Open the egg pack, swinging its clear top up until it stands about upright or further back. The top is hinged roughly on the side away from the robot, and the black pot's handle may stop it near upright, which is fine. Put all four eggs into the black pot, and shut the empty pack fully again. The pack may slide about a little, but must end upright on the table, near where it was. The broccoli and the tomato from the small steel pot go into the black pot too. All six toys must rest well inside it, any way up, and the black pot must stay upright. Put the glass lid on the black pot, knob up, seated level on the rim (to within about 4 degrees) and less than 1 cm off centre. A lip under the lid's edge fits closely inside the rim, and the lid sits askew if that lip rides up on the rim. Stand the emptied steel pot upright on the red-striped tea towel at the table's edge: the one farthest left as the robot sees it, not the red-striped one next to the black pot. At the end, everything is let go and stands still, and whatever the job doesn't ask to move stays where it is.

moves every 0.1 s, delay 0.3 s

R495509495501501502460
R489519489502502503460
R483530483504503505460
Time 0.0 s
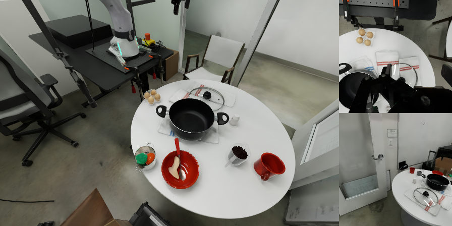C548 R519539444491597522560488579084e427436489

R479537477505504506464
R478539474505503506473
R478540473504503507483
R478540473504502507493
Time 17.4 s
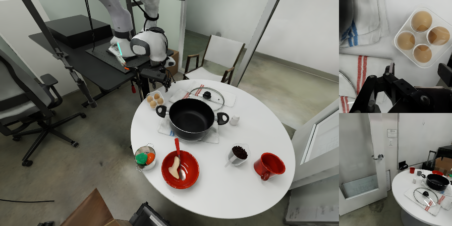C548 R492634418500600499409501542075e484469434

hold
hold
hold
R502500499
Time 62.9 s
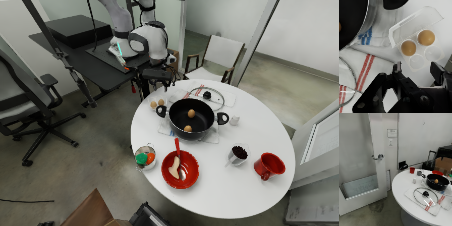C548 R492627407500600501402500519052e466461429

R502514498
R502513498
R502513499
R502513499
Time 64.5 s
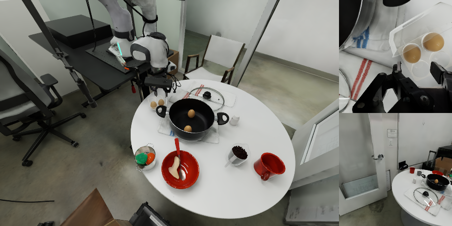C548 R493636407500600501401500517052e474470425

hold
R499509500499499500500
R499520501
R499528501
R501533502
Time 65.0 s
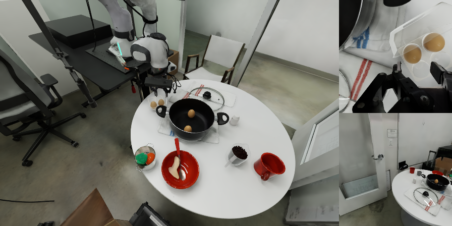C548 R493636407500600501401500517052e474471424

R501529500
R501524498
R501515497
R501508497
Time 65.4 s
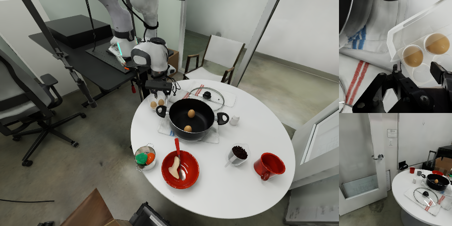C548 R493643408500600500401500515052e479476424

R501503497
R500501498
R500500499500501500460
R500500500500500500460
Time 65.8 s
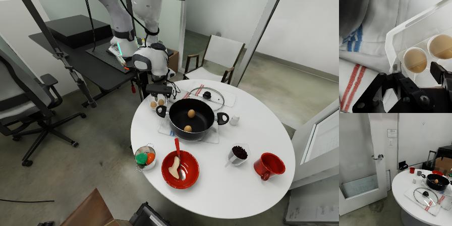C548 R493647407500600500401500515052e482482422

R499500501500500500460
R500500501501499500460
R500500502501499500462
R499500502501499500462
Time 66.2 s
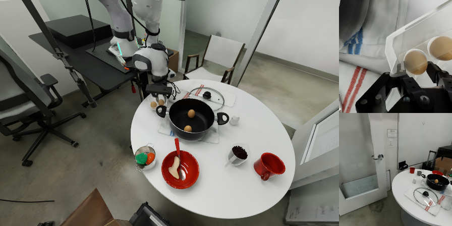C548 R493648407500600500401500517039e482482422

R499500502501499500462
hold
hold
hold
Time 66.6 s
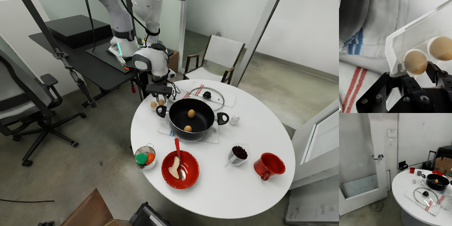C548 R493648407500600500401500517038e482482422

hold
R498488504
R497476506
R498463507
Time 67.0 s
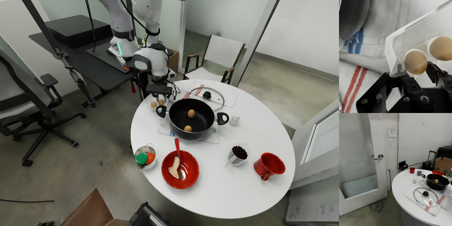C548 R493648407501600500401501516038e482482422

R498450505
R500442502
R500437499
R500436498
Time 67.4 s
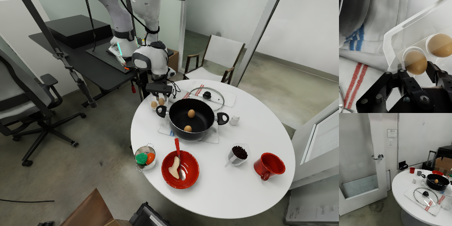C548 R494645408501600501401501516038e479478423

R500437497
R499439497
R499440497
R501443495
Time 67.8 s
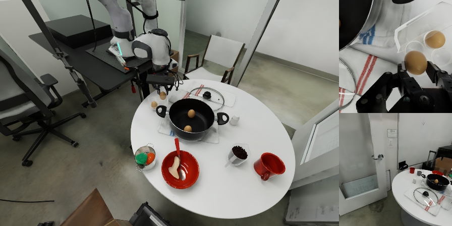C548 R496631407501600502401501517038e469465426

R503445493
R507454488
R511462484
R517476478498499502490
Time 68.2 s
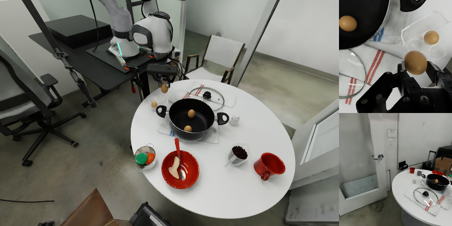C548 R499616405502600502401501516038e456454432

R524487472
R530497466499498501490
R534505463
R536511464500498500490
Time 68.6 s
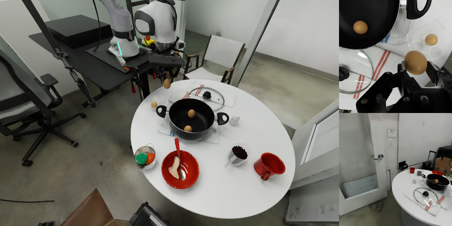C548 R503606401501600501401501515038e452449437

R539515464
R539517464501498501490
R537518463
R537518461500498501490
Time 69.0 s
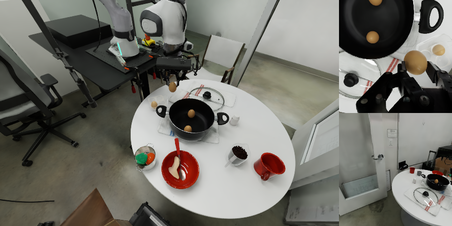C548 R511605391501600500401501513038e453452434

R537518460
R536518460499498502490
R536518460499498502490
R536518460499497502490
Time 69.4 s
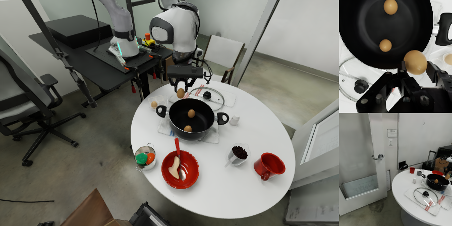C548 R521608382502600501401502511038e456459426

R534518462499498502490
R526515470
R523514474
R520513477499499502490
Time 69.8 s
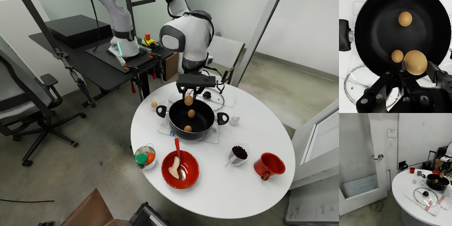C548 R531611372502600501400502509038e460467420

R518511479
R516510481
R513509485
R511508488499499502490
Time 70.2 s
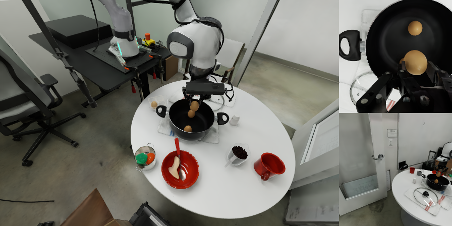C548 R537613366502600501400502508038e463473417

R510508489
R510507489
R510507489
R511507490
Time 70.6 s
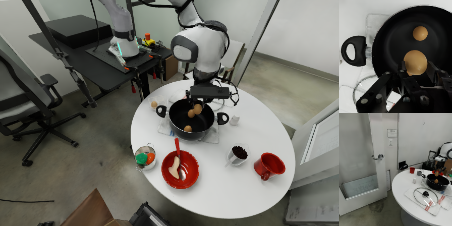C548 R540615362502600502400502507038e465477415

R509506491
R507506493
R505505495
R504505497
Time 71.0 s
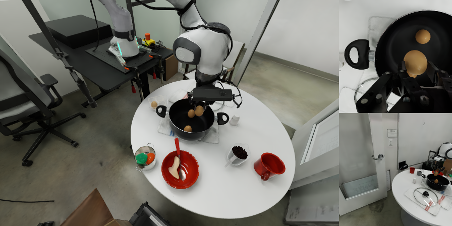C548 R542615360502600501400502506038e466479414

R503504497
R503504498
R503504498
R502503499
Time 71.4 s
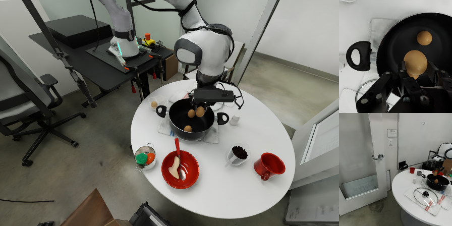C548 R542616359502600501400502506038e466480414

R501501499
hold
hold
hold
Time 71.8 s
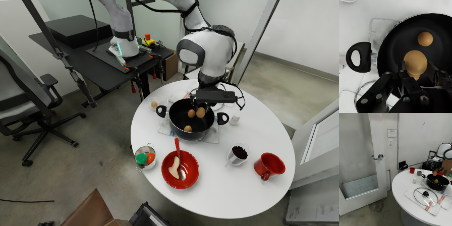C548 R543617359501600501400501506038e468481414

hold
hold
hold
R500511503
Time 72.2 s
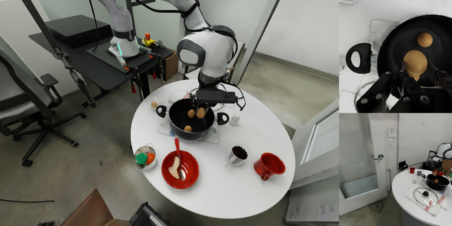C548 R543617358500600501400500506038e469482414

R500522506
R500536507
R502546506
R505545503
R507543499497500499490
R507538496497499499490
R507533494496499499490
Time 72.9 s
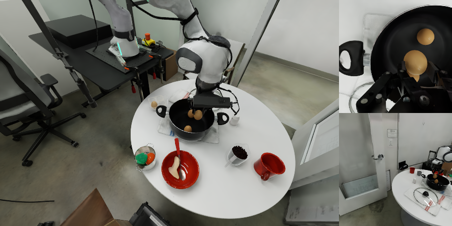C548 R542626361499600503400499506038e470486413

R507528493496500499490
R507521493496500498490
R507517494497500498490
R506514494497500498490
